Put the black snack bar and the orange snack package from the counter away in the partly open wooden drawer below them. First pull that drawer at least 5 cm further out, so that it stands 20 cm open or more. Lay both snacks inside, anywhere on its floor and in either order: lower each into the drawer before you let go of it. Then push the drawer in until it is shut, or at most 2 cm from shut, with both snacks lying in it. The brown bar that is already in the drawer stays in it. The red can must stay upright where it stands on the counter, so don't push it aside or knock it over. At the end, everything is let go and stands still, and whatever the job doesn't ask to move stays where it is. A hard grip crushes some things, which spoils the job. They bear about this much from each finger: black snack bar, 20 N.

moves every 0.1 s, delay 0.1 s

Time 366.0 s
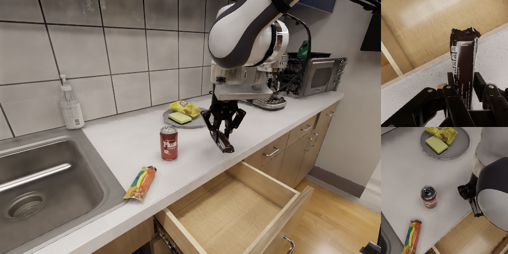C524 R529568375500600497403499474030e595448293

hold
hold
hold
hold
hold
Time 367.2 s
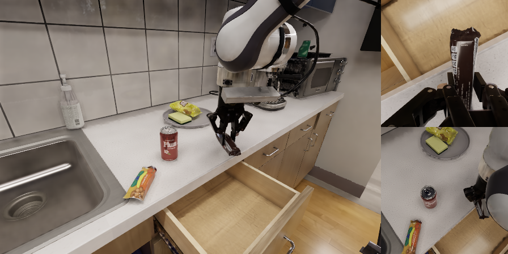C524 R537569372501600496403500477030e598445290

R546506461501507501500
R542511463501507501500
R533522470501507501500
R525531476501507501500
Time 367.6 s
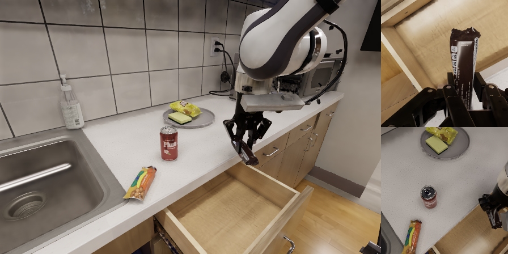C524 R547573365501600497402500482030e602442286

R519537481501507501500
R513543486500507501500
R509547490500507501500
R505550493500508501500
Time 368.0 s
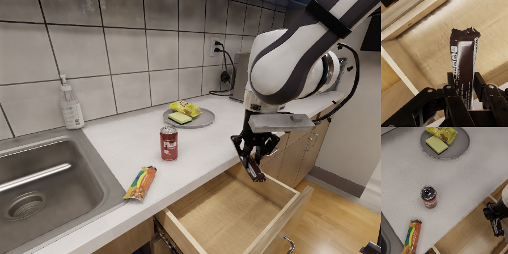C524 R551584361501600498401501486030e600443288

R503551495499507502500
R502552495499505502500
R501551495499504502500
R499536496499503502500
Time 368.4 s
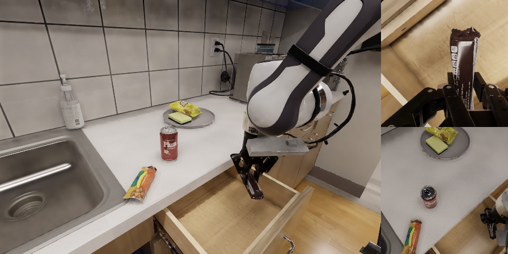C524 R553599361501600498401501490030e595449294

R498535498499502502500
R497537500499502502500
R497538500499502502500
R498539500499502502500
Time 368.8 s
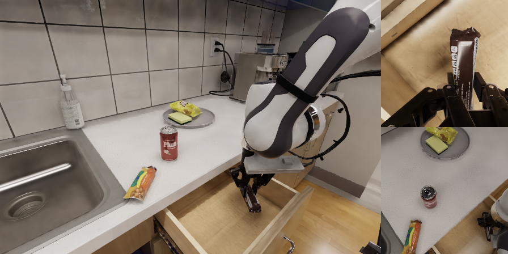C524 R553610360502600498400501490030e590455300

R498538500499502503500
R498532500499502503500
R498526500499502503500
R498516500499501502533
